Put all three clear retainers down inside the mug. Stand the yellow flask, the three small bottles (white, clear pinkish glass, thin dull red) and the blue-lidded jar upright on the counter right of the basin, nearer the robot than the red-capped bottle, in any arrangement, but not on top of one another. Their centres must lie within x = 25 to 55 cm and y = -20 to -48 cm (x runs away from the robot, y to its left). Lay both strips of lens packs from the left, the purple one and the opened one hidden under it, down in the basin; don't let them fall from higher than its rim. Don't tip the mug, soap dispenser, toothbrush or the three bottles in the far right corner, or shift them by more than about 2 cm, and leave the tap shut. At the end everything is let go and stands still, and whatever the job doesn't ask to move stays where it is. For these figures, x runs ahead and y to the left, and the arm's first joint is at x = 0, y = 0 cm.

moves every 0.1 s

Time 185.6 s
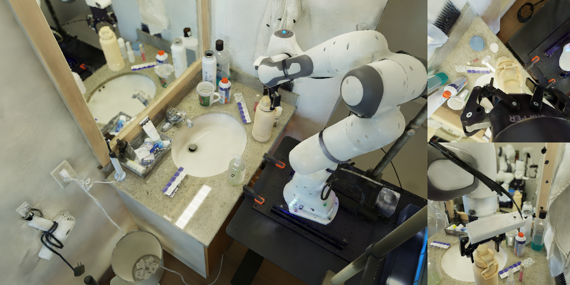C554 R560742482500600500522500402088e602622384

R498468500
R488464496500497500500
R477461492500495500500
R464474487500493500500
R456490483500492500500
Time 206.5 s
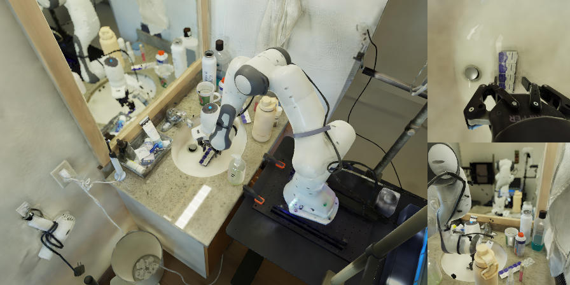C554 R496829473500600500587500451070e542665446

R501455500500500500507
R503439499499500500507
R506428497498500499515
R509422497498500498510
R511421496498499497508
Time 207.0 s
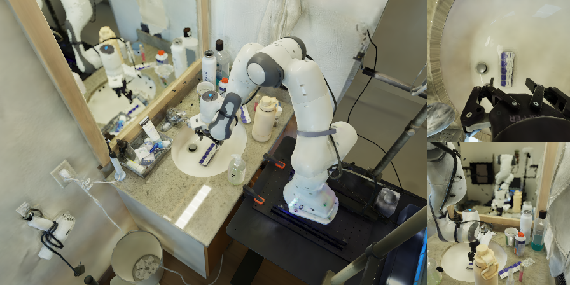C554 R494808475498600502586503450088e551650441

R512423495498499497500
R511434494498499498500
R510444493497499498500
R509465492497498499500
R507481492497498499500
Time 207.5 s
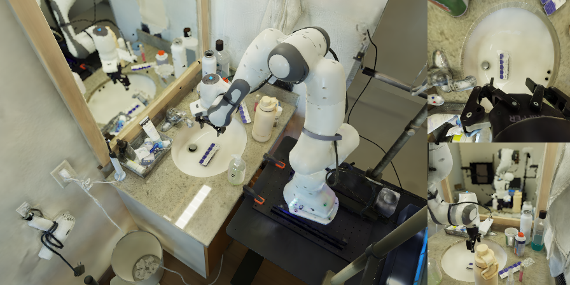C554 R496787475499600503586503450088e562636431

R505493492496498499500
R503499493496499499500
R501500495496499499500
R500499496496499499500
R499499497497499499500
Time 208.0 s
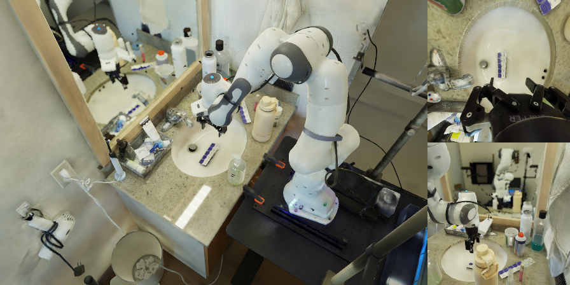C554 R498786473500600501587501450088e563635430

R498498499
R497498501
R497498503
R498499503
R499500502
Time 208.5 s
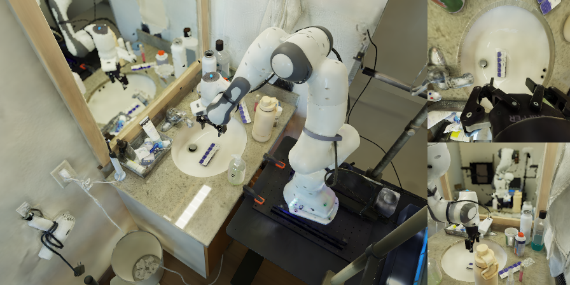C554 R497785473500600500587500451088e563635430

hold
hold
hold
hold
hold
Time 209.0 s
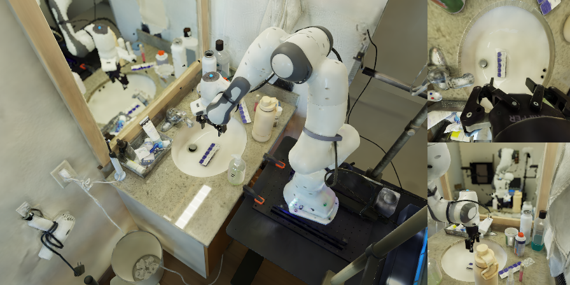C554 R497785474500600500587500451088e563635430

hold
hold
hold
hold
hold
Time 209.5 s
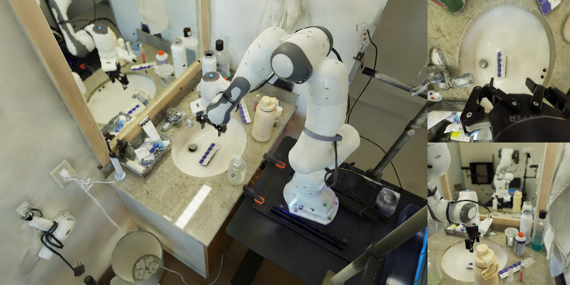C554 R497785474500600500587500451088e563635430

hold
hold
hold
hold
hold
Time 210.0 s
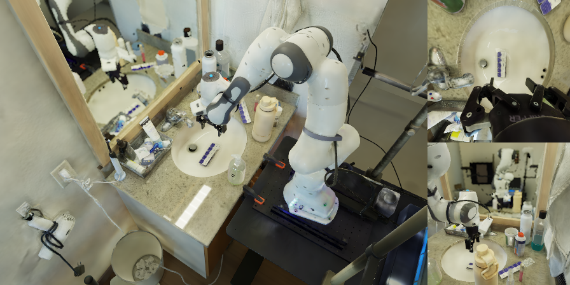C554 R497785474500600500587500451088e563635430

done
